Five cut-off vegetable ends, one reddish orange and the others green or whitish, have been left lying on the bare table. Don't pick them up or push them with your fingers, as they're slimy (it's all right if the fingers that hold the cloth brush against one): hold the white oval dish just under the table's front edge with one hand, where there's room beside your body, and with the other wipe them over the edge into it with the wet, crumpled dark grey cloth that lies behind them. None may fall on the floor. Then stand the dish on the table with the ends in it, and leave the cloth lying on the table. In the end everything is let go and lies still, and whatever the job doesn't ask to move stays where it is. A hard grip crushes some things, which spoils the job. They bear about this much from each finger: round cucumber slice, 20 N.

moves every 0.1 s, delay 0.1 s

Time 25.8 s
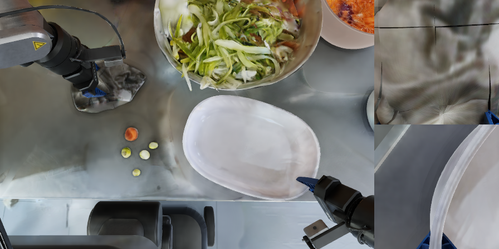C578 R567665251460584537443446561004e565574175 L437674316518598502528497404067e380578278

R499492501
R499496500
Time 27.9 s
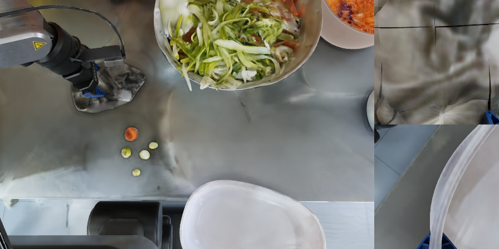C578 R566665197458584534442447562004e546567155 L437674316518598502528497404067e380578278

R492496471e487494493
R495498486e495497497
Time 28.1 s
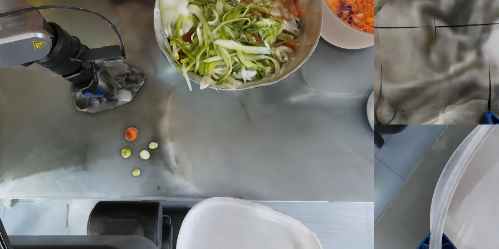C578 R564664189459584534442447562004e542566153 L437674316518598502528497404067e380578278

R498500496
R498500498
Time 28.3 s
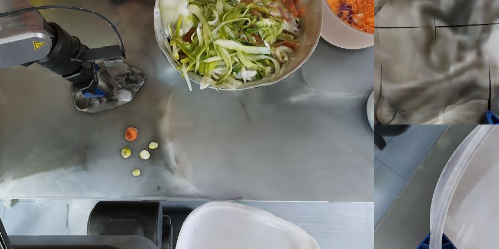C578 R564664187459585534442447562004e541565152 L437674316518598502528497404067e380578278

R498500498
R498500498
R498501498
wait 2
